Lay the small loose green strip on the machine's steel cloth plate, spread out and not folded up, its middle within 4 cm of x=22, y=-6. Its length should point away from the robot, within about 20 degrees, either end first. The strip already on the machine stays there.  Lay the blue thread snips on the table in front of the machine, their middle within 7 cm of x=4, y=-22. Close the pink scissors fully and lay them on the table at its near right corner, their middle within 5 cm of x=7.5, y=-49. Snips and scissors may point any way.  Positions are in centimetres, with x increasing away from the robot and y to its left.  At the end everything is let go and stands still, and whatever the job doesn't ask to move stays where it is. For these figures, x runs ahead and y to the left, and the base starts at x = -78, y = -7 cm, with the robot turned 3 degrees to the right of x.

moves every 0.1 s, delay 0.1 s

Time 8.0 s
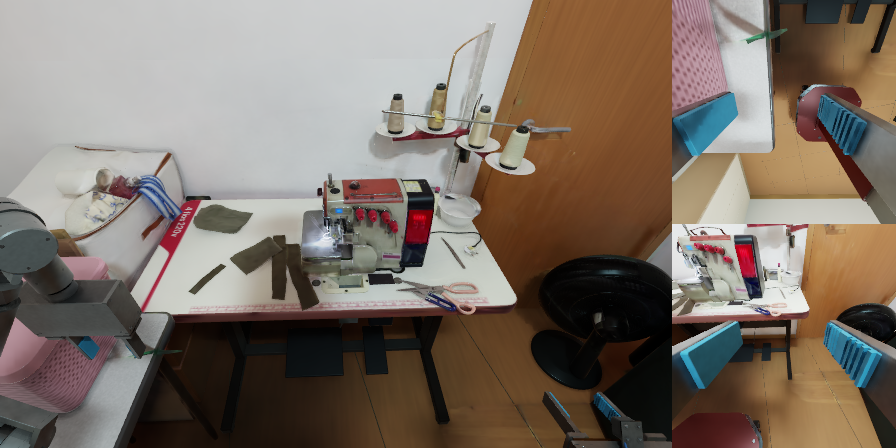C540 R596638305500539592600501499074e590600170 L401634323500600500600500502075e386605284 E500539

B518497501
B518497501
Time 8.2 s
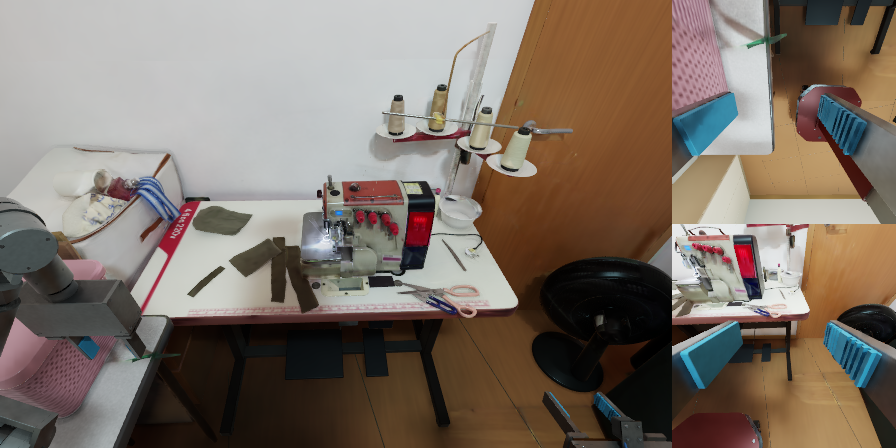C540 R597641308500539592600501500074e592603173 L402637325500600500600500502075e387608285 E500539

B518498501
B518498502
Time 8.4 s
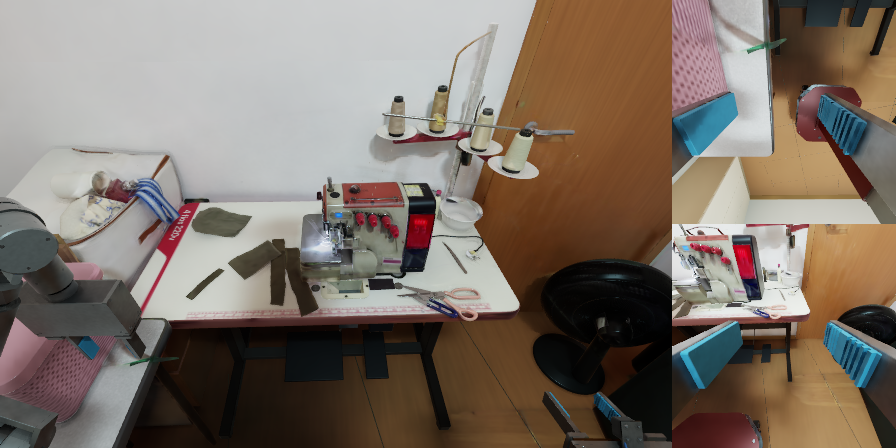C539 R600638304499539592600501501074e596601169 L404635320500600500600500503075e390605280 E500539

B518498501
B518497501
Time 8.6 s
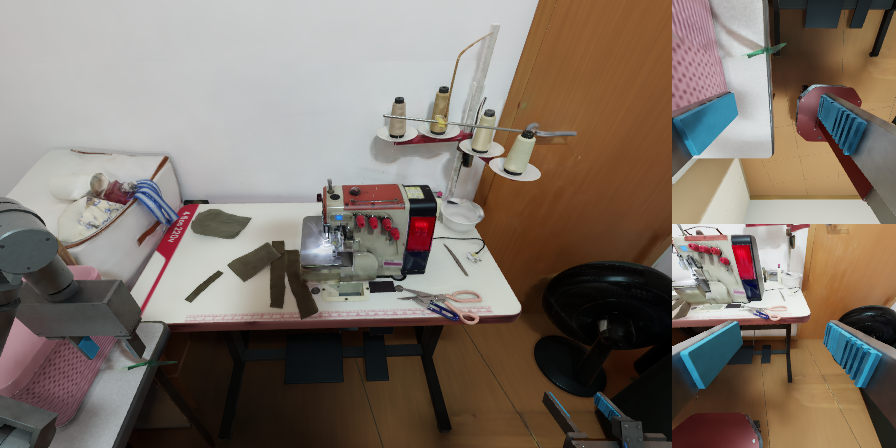C540 R596642309499539592600501500074e591604174 L400639326500600500600500502075e386609286 E500539

B518497501
B518497501
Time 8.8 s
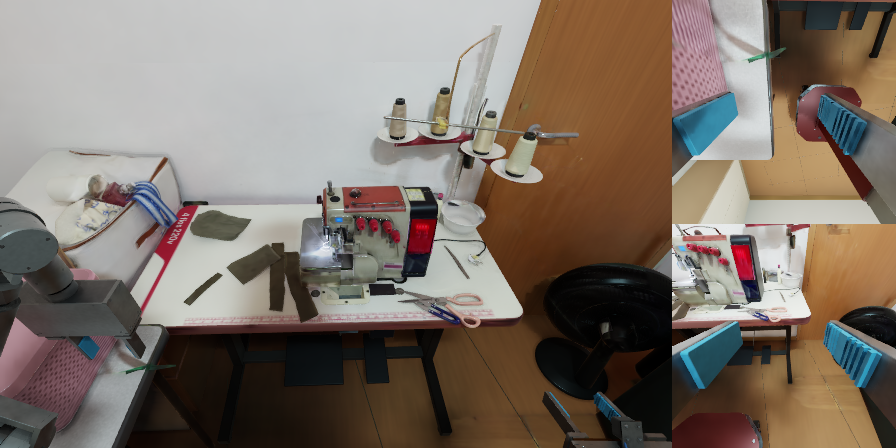C540 R592641306500539592600501500074e587603172 L397638324500600500600500502075e383608284 E500539

B518497501
B518497501
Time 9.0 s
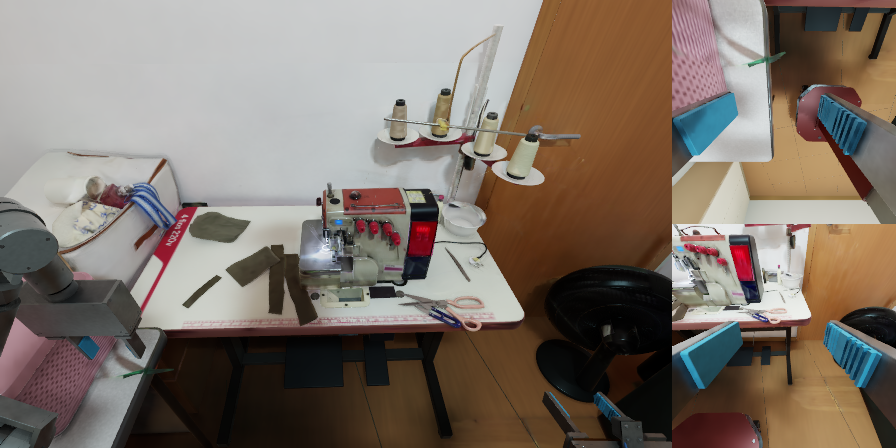C539 R596639308500539592600501499074e590601174 L401635327500600500600500501075e386606288 E500539

B518497501
B518497501
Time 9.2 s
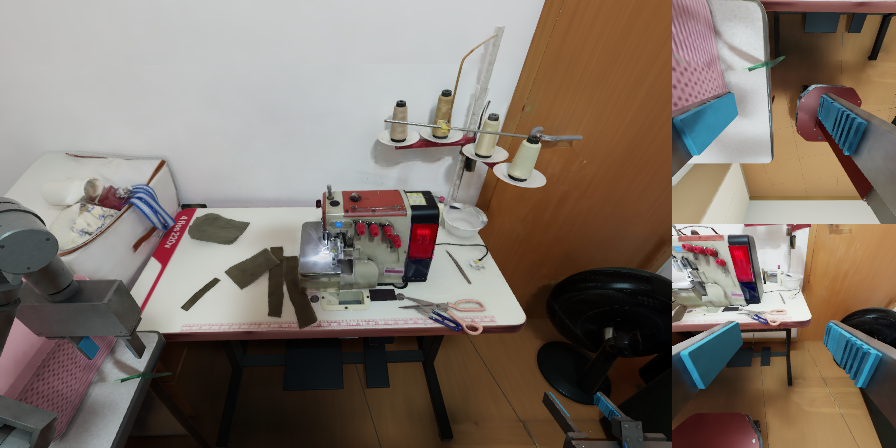C540 R596640304500539592600501499074e591602170 L401636322500600500600500502075e387607283 E500539

B518497501
B518497502
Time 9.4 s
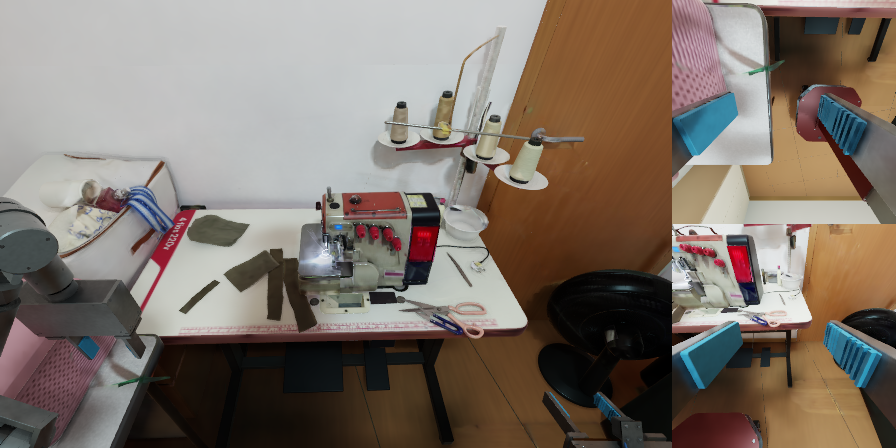C540 R596634307499539592600501500074e591596172 L401630324500600500600500502075e386601284 E500539

B518497501
B518497501
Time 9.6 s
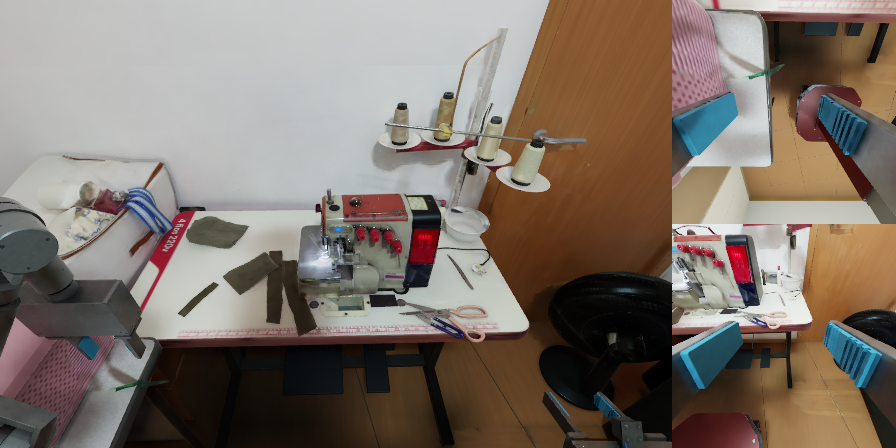C540 R597640305501539592600501499074e590602171 L401637325500600500600500501075e387607286 E500539

B518497501
B518497501
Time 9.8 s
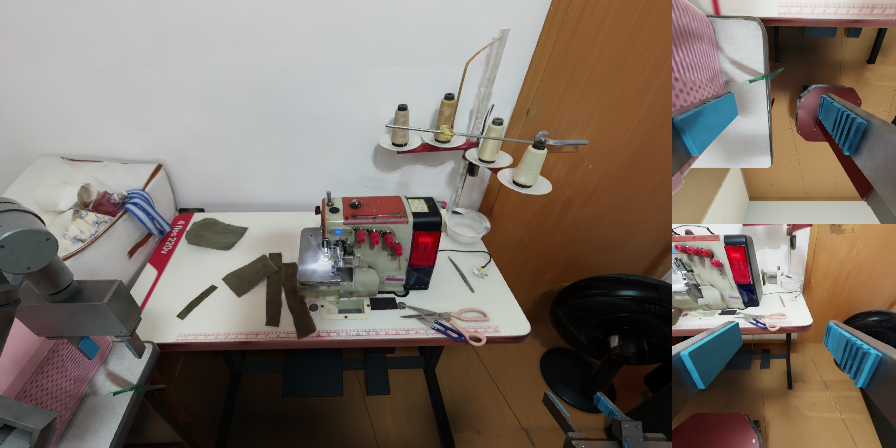C540 R595639301501539592600501499074e588601166 L400635321500600500600500501075e385606282 E500539

B518497501
B518498501
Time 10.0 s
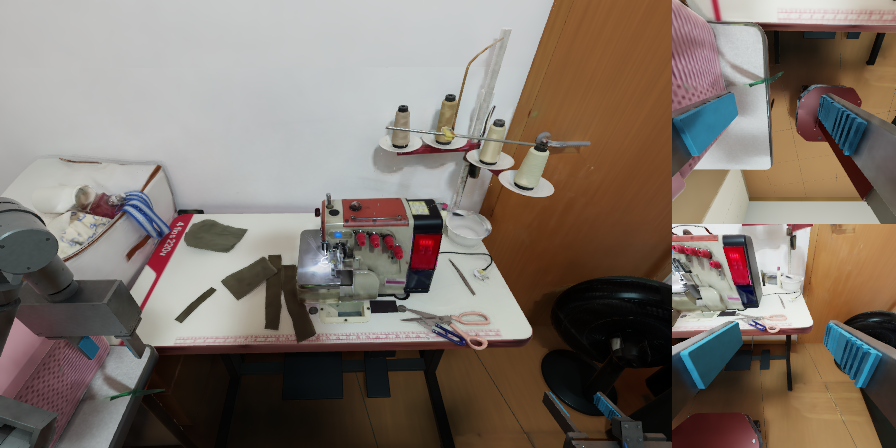C540 R597638305500539592600501499074e591601170 L402635323500600500600500501075e387605284 E500539

B518498501
B518498501
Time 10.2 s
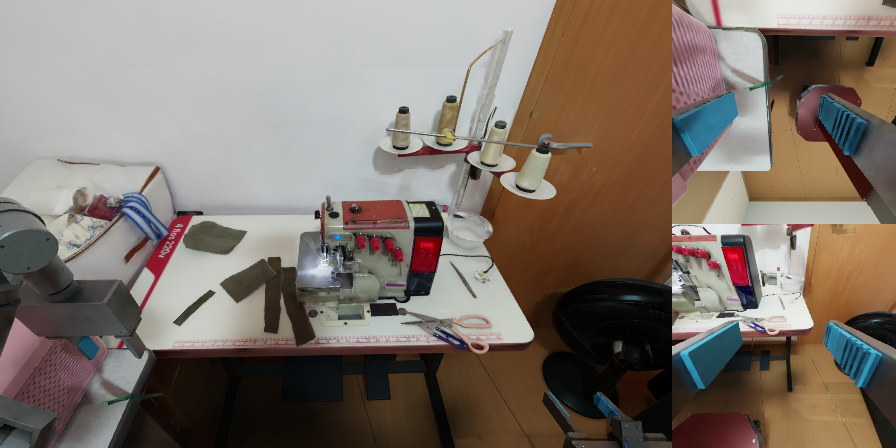C540 R593643304500539592600501500074e588605169 L398639321500600500600500502075e383610282 E500539

B518497501
B518497501
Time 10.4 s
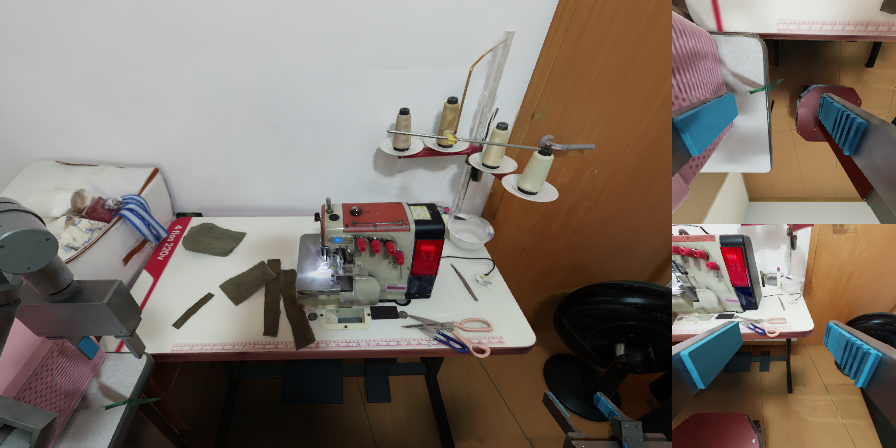C540 R596640305500539592600501500074e591602170 L401637323500600500600500502075e386607284 E500539

B518497501
B518497501
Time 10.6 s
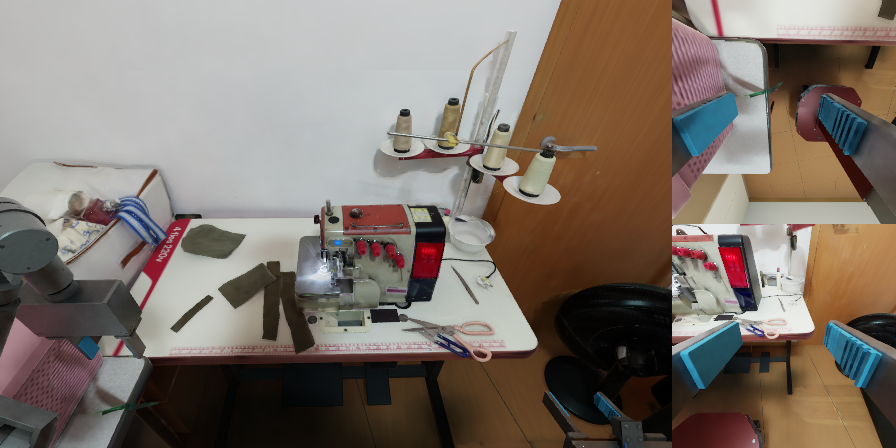C539 R597640305499539592600501500074e592603170 L401637322500600500600500502075e387607282 E500539

B518497501
B518497501
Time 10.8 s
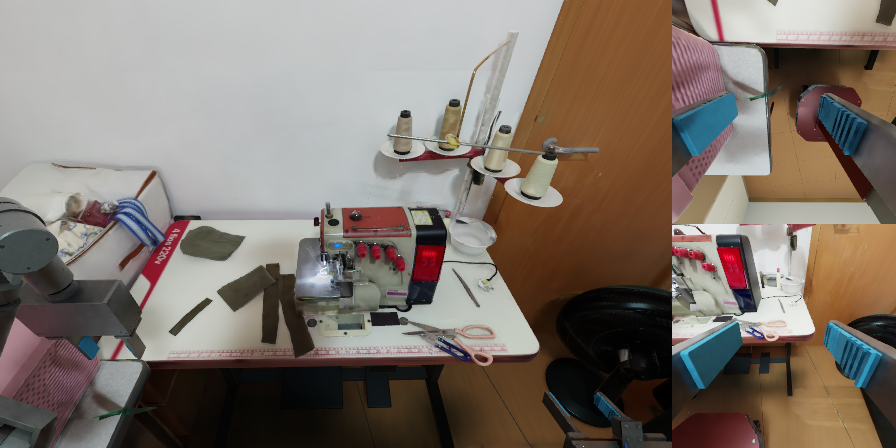C540 R596640309499539592600501500074e591602174 L400637326500600500600500502075e386607286 E500539

B518497502
B518497502
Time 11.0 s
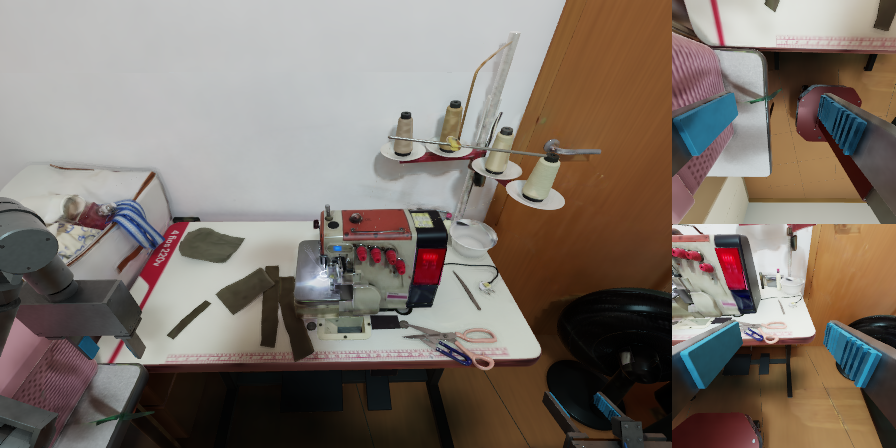C540 R595641303501539592600501499074e588603168 L400638322500600500600500501075e385608283 E500539

B518497501
B518497501
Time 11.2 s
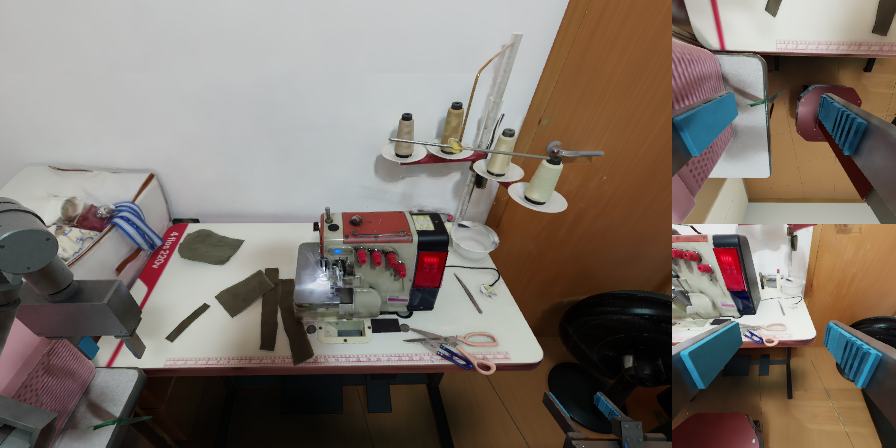C540 R598639305499539592600501501074e594601170 L403635321500600500600500503075e388606281 E500539

B518497501
B518497501
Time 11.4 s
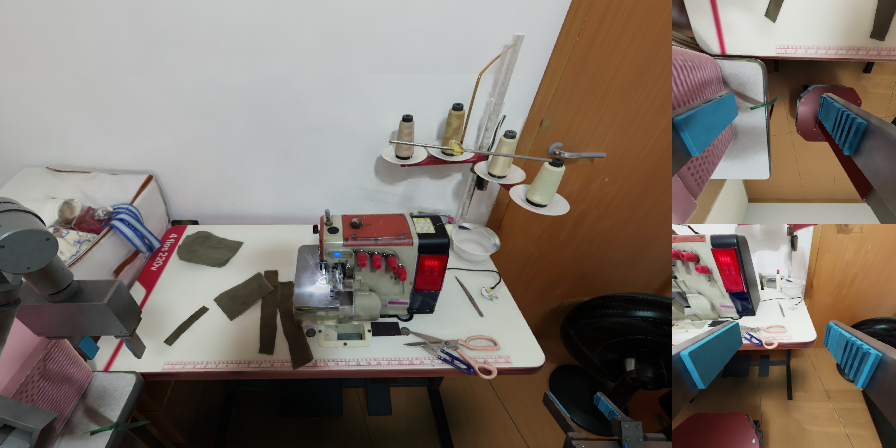C540 R598638307499539592600501500074e593600172 L402635323500600500600500503075e388605284 E500539

B518497501
B518497501
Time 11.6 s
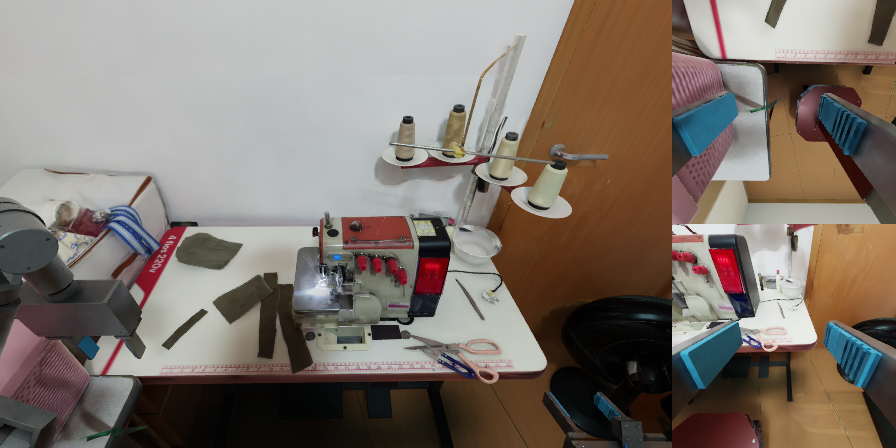C540 R596639306499539592600501501074e592601171 L401635321500600500600500503075e387606282 E500539

B518498501
B518498501
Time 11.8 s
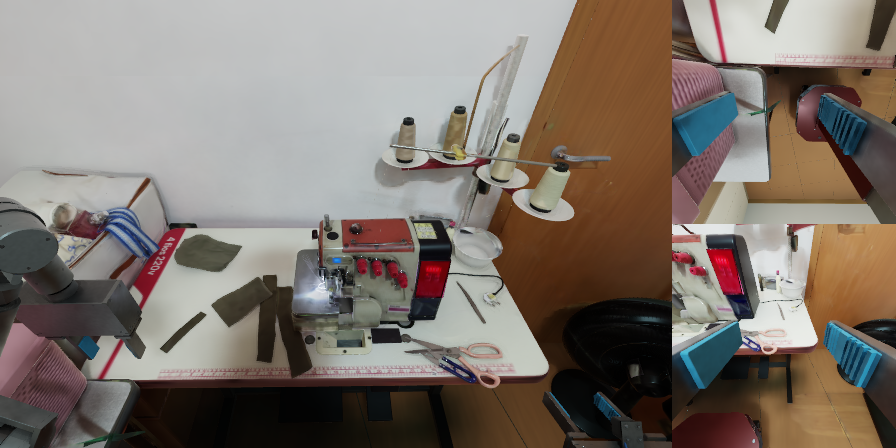C540 R595636304499539592600501501074e591599170 L400633320500600500600500503075e385603281 E500539

B518498501
B518497501
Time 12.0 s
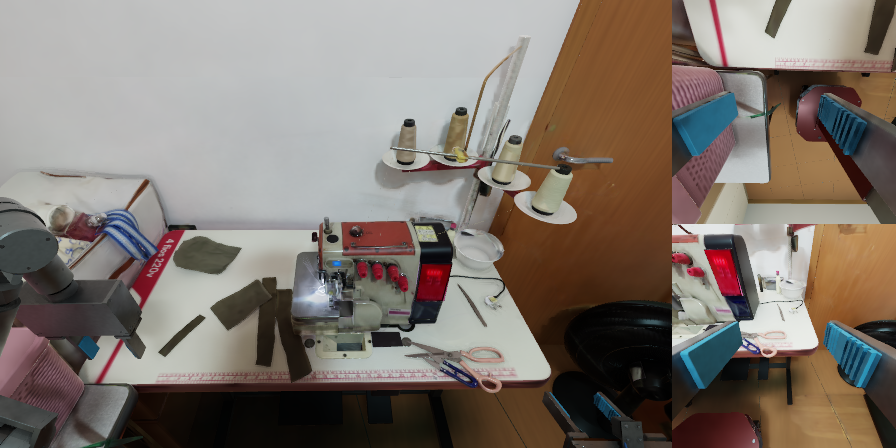C540 R598636306499539592600501500074e593598171 L402632323500600500600500502075e388603283 E500539

B518497501
B518497501
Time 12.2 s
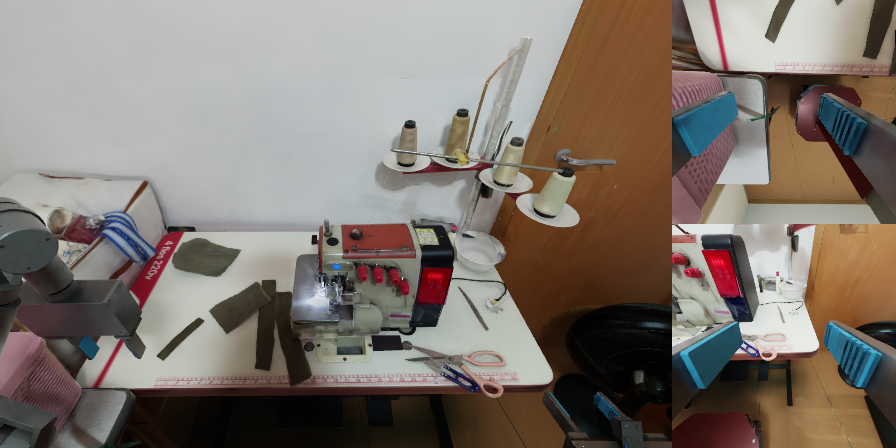C540 R598636306499539592600501500074e593598172 L402632323500600500600500502075e388603284 E500539

B518497501
B518497501
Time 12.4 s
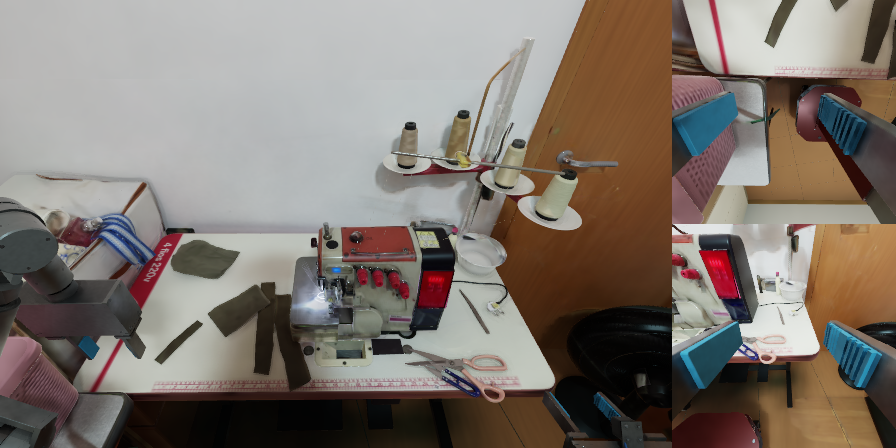C540 R594641303500539592600501499074e588603168 L399637321500600500600500501075e384608282 E500539

B518497501
B518497501
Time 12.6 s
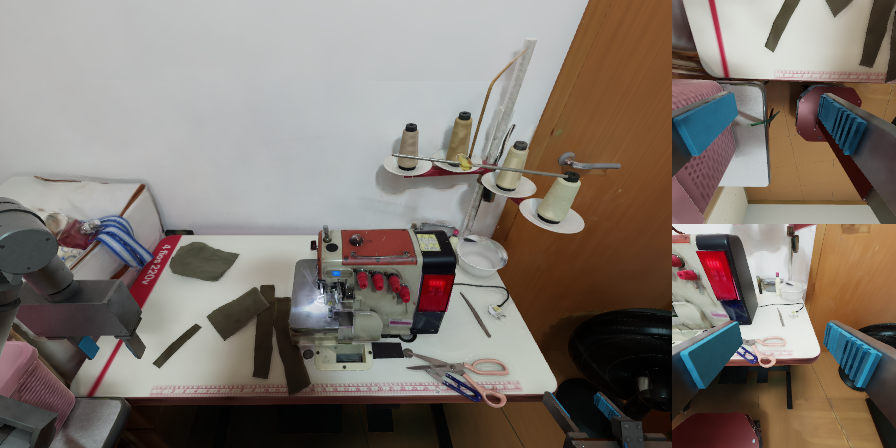C540 R597638303500539592600501500074e591600169 L401635321500600500600500502075e387605282 E500539

B518497501
B518497501
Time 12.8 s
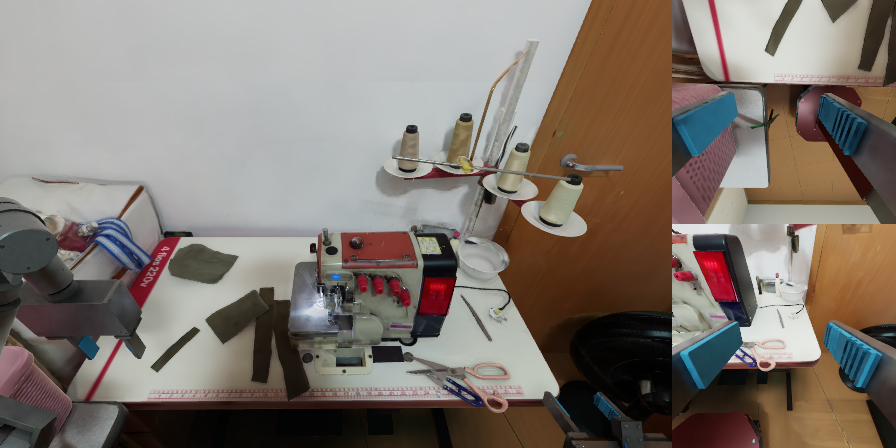C540 R597639301500539592600501500074e592601166 L402635318500600500600500502075e388606279 E500539

B518497501
B518497502
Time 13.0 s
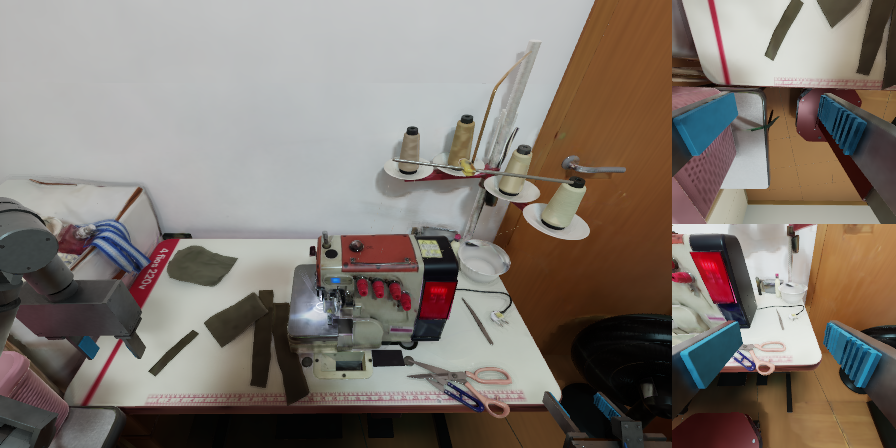C540 R596638306500539592600501499074e590601171 L401635324500600500600500501075e386605285 E500539

B518497501
B518497501
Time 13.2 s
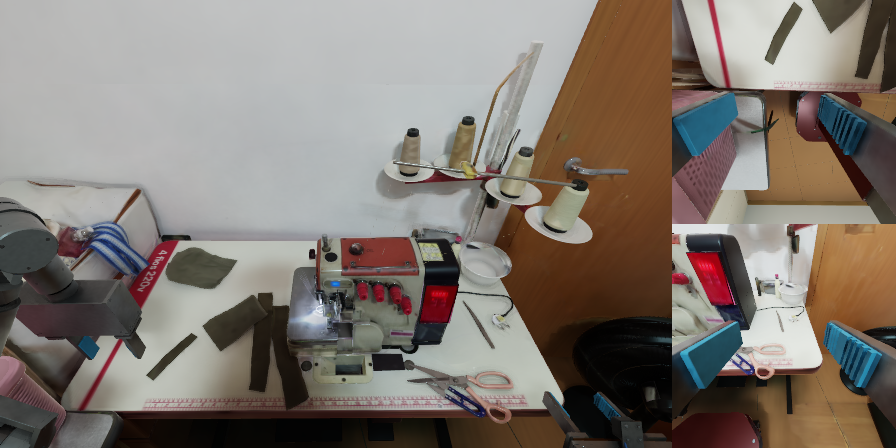C540 R596639304500539592600501500074e590602169 L400636322500600500600500502075e386606282 E500539

B518497501
B518498501
